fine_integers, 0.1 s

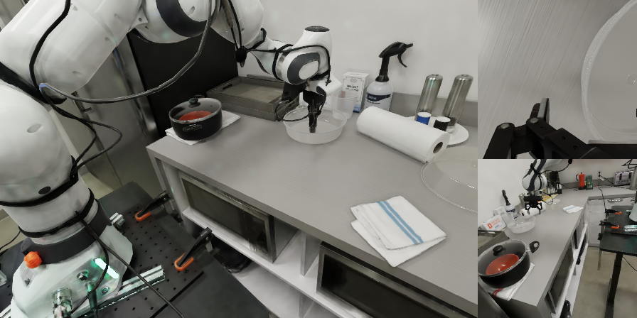R 783 -18 102, 16 9 -98, 85 50 18, 83. Camera 36 -470 562, 52 64 -56, 71 -69 -12
78349,-1816,10226,15030,26413,2385,8336

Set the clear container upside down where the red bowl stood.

78572,-1773,10047,14955,26472,2494,8305
